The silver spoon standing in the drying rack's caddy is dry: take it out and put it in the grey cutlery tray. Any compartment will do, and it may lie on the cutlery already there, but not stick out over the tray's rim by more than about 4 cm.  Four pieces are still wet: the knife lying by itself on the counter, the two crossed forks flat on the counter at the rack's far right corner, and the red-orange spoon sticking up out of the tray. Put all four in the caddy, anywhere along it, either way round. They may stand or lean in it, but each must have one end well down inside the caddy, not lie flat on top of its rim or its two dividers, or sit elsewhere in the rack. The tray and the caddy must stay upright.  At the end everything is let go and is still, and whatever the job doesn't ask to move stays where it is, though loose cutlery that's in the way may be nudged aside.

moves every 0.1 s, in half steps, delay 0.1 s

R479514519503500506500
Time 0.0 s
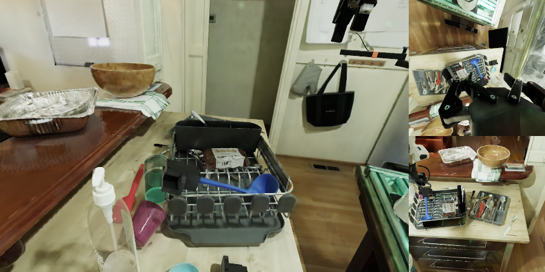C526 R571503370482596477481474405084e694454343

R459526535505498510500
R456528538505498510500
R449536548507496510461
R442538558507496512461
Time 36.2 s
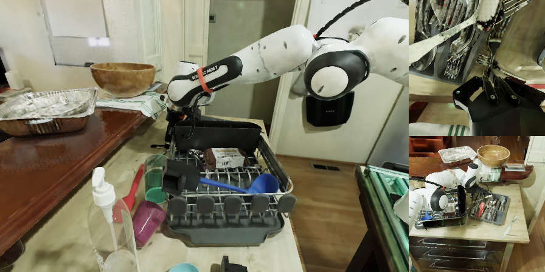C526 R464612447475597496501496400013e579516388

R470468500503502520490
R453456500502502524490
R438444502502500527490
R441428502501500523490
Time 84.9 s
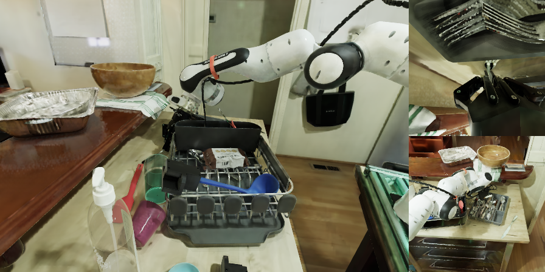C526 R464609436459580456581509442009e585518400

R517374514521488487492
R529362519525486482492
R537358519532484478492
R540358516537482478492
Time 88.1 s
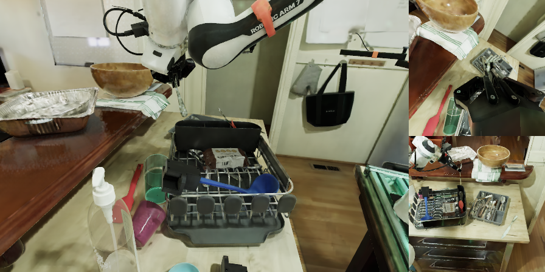C526 R478540426497570572592474530009e595465354

R536484488507498504492
R537484493
R534484499
R533482503
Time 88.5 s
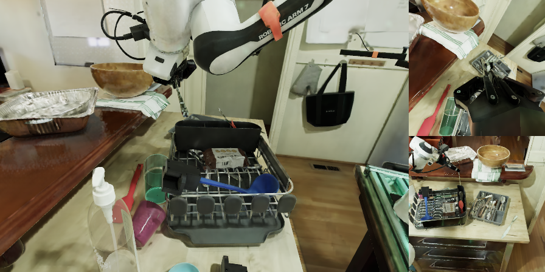C526 R479540424495566575591472531009e596464352

R533482503
R531482502
R530486500
R527494498
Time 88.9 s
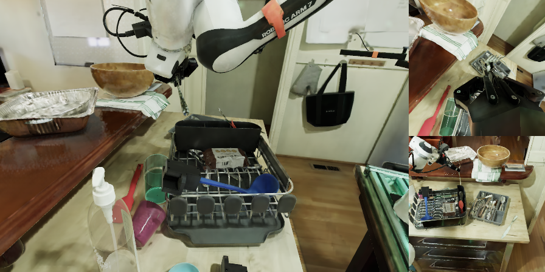C526 R480538424495566575592473530009e597463352

R521502498
R513508498
R503510500
R496506502
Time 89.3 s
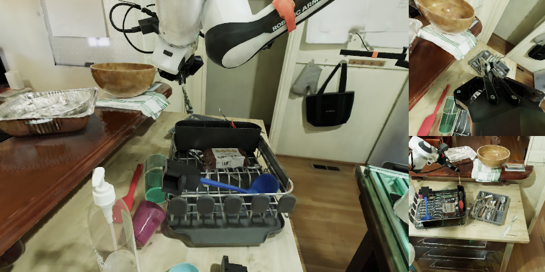C526 R483538424494567574592475530009e601460353

R493502502
R492500503
R492500503
R492500503
R492500503
R492500503
R492500503
R492500503
R494500503
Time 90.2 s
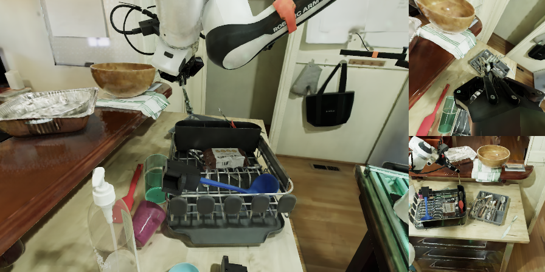C526 R483538424494567574592475530009e601460353

R497500503
hold
hold
hold
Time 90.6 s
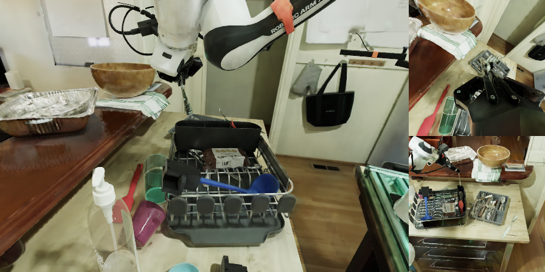C526 R482538424494566575592474530009e600461352

hold
R508522500500500494492
R514546500501500490492
R518572501501500490492
R523590499501500490492
R523598499
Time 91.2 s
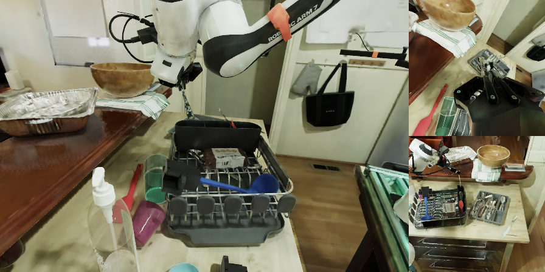C526 R483544424497566575591471529009e598462352

R521600498
R521590498
R520580499
R520568499
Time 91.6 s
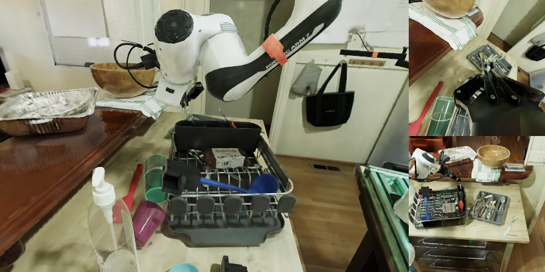C526 R485558424499565576590468529009e594466351

R517560499
R514540500
R513524498
R510510498497500503522
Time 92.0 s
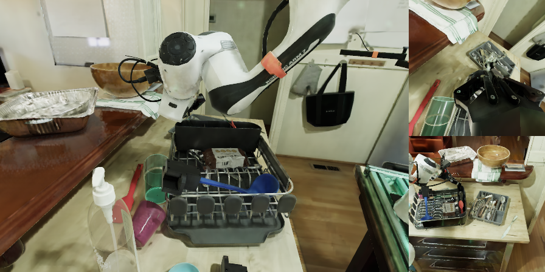C526 R487566424499565576590468529009e592468351

R510504498497500503522
R511504497497500503521
R511504497497500503511
R511504497
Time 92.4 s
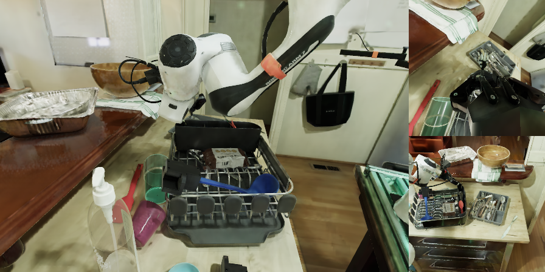C526 R486566425498565576590469529029e592469351

R511502497
R510498495
R507496496
R504496496
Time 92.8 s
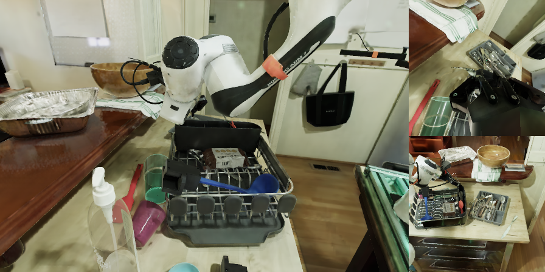C526 R487567425498565576591469529030e592468352

R503498497
hold
hold
R508482471497502500500
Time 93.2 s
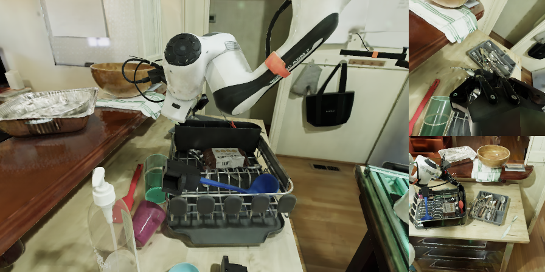C526 R488566424498566575591470529030e593467352

R517462447497506500500
R527440465493522502500
R535422492489538500500
R535420524484550502500
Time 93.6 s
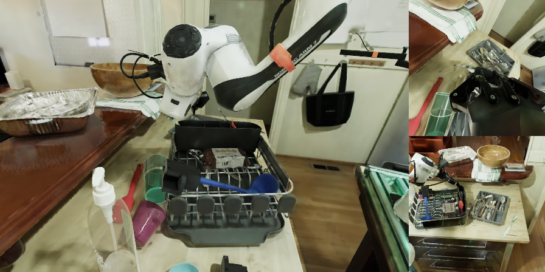C526 R489562420500567574592472526030e595465352

R526420546483554501500
R519430556482554502500
R513440559480554501500
R510460559482552502500
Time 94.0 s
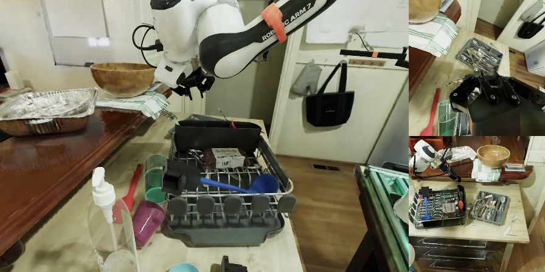C526 R496548427516573567597477501030e597463354

R506478561482552502500
R508504562483550503500
R511522565486552506500
R515538566489552509500
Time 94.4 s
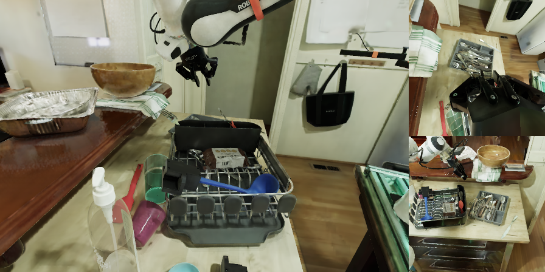C526 R502542437529579554595480477030e594466361

R518548566489552512500
R507540545493538507500
R508540544493538510500
R511540544493542510500
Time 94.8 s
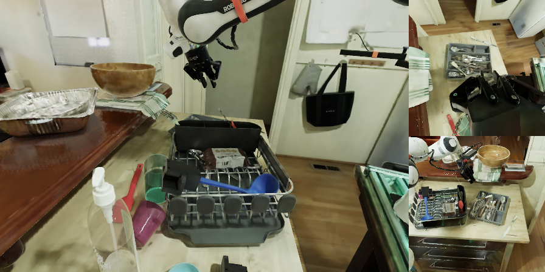C526 R508546449536583543589484456030e591471368

R505534532493534507500
R510536542492536509500
R514540549492542512500
R507536537493534507500
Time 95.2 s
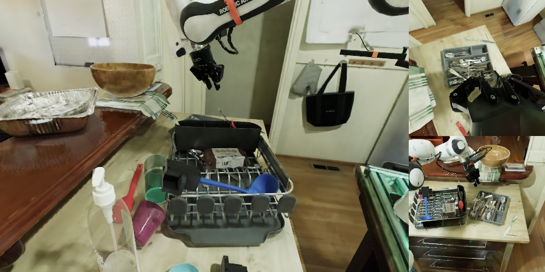C526 R512550456537586534580488441030e590474373

R510538545492536509500
R511542549493540510500
R505536535493532507500
R508540544492534509500
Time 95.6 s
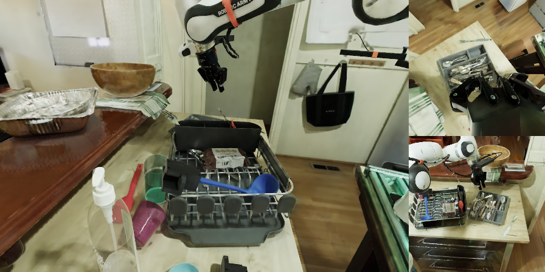C526 R517554465537590524568491427030e590478379

R513542548492540512500
R503536535492532509500
R508540544492534509500
R511544549492538512500
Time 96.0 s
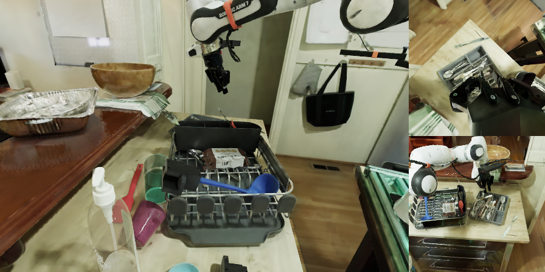C526 R522558473535592515554493416030e590481386

R503540535493530507500
R507544542492534509500
R509546546492538512500
R500540533493530510500
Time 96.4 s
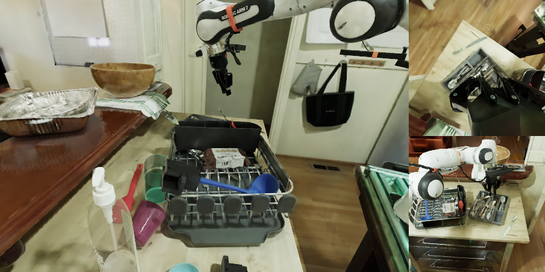C526 R527562481532595507537494407030e591485393

R506546541493532510500
R506550544493538513500
R497544530493530510500
R501550537495532511500
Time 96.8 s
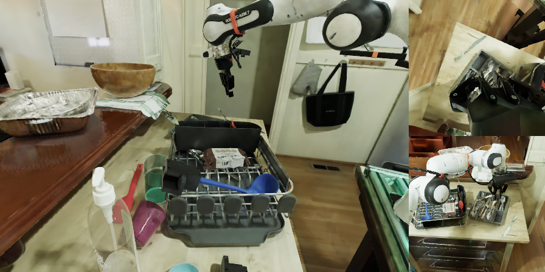C526 R532566489526596500520495402030e594490399

R504556542496538513500
R494548527498528511500
R497556535499532513500
R497562541502536516500
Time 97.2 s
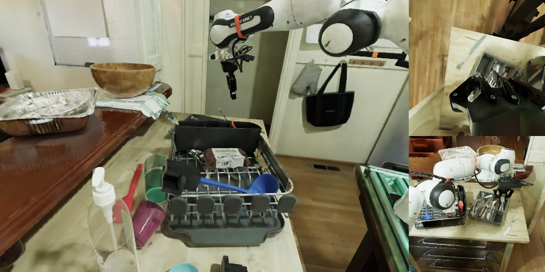C526 R537571496521598495501495400030e596493405

R500570550505544518500
R507578554505548518500
R513584553505550518500
R513582548506548517500
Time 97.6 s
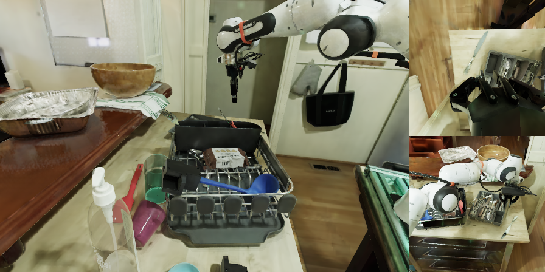C526 R541578505512599495478498402030e599496408

R502566530505534513500
R499558521503528511500
R495552517503526511500
R495548517505524510500
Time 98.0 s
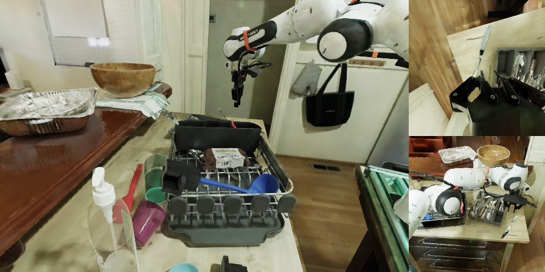C526 R545586512505600497459499409030e601497411

R498546517503522508500
R495538509500514506500
R493536507500512506500
R492534506502510504500
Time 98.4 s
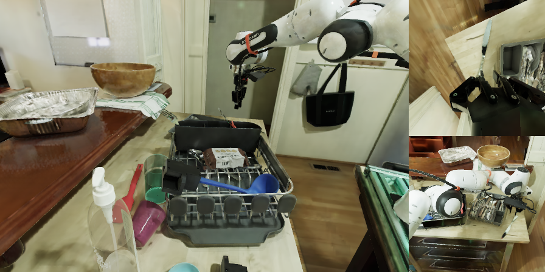C526 R546589515501600499449499414030e601497412

R492534506502510504500
R493536507502510504500
R493536507502508504500
R495536509502508504500
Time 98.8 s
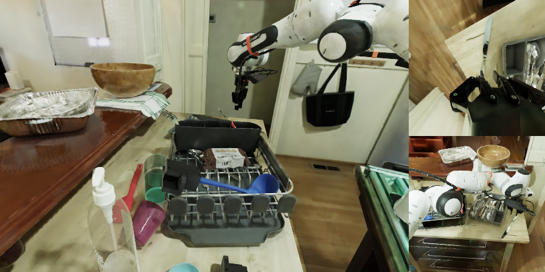C526 R547591517499600500444500417030e602497412

R492532506500506503500
R490528502
R487524499
R484522499
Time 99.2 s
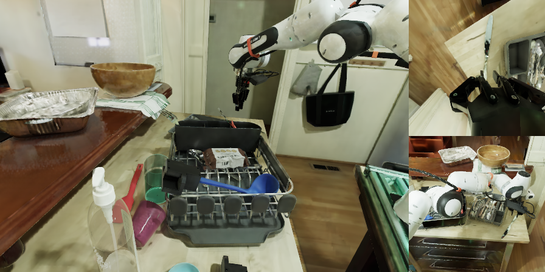C526 R548593518498600501441500419030e602498413

R483522498
R483522498
R486520500
R487514502
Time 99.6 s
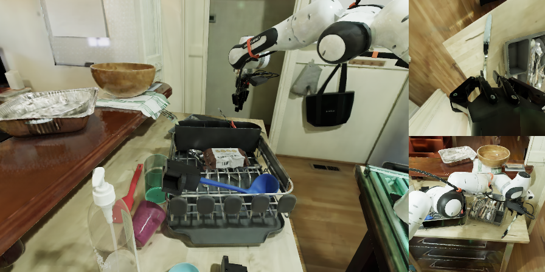C526 R548594518497600500440498420030e602498413

R489508503
R494500503
R499496501
R503496503
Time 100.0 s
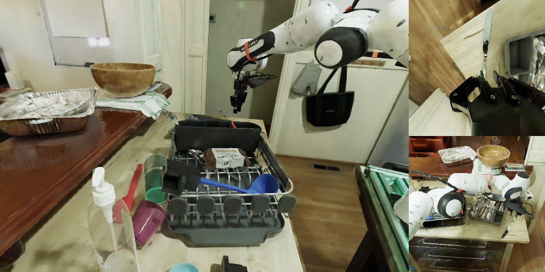C526 R546596518498600501441499420030e601501413

R506496500
R504498498
R504500496
R503500494
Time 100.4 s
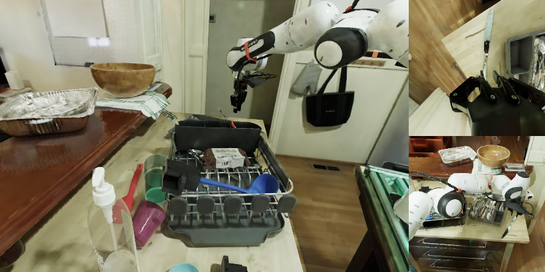C526 R546595518498600502441500419030e601501413

R503500494
R503500494
R503500494
R503500494
R501500496
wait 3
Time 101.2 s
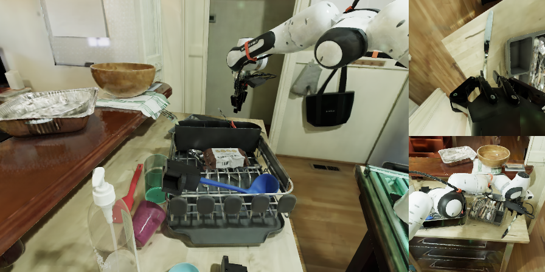C526 R547595518498600501441499419030e601501413

hold
R498530496
R500558494
R501578496
R502588504
R499578510
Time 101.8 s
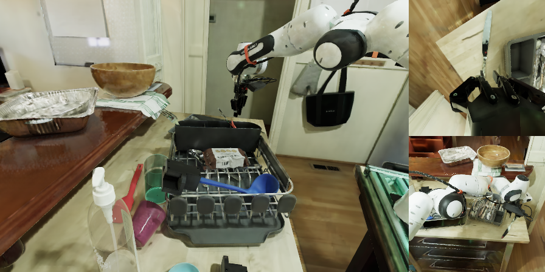C526 R547602516498600498441497419030e601503413

R496566513
R493542516
R491526516
R489514517506500503500
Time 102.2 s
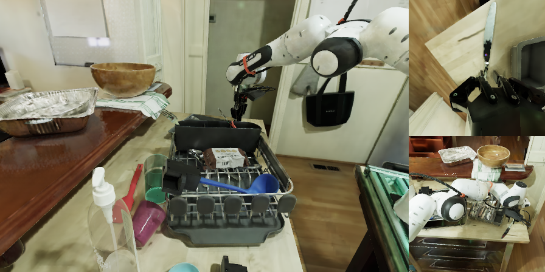C526 R548612515499600498441497419030e600507414

R489510517506500503500
R489510520506500503500
R489510520506500503500
R489510520507500501500
R491510519507500501500
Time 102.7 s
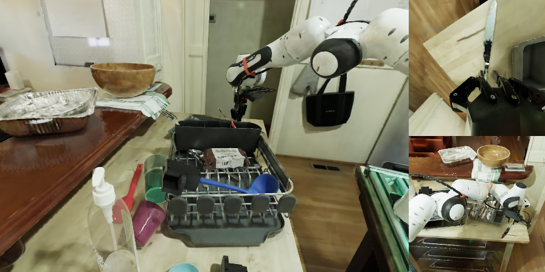C526 R548612515498600498441497419030e600508414

R489508517507500501470
R489508517507500501470
R489506517507500501474
R492506514504500501484
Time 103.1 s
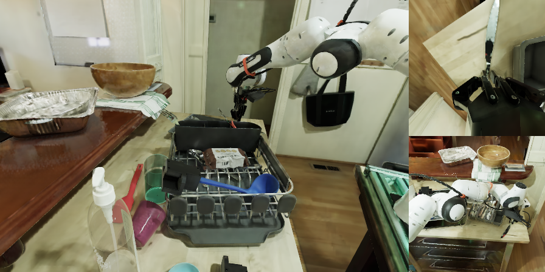C526 R548613516498600499441498419015e600508415

R493506510503500500488
R496506510503500500488
R497506509503500500488
R500506506
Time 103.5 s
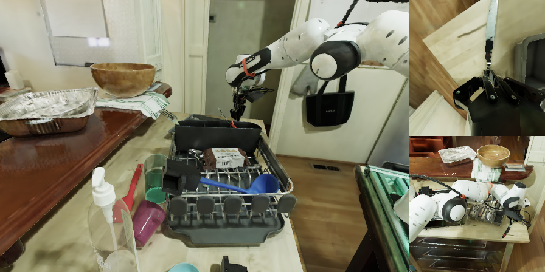C526 R547613517498600500441498419012e600509415

R499506504
R500506503
R500506503
R501478501
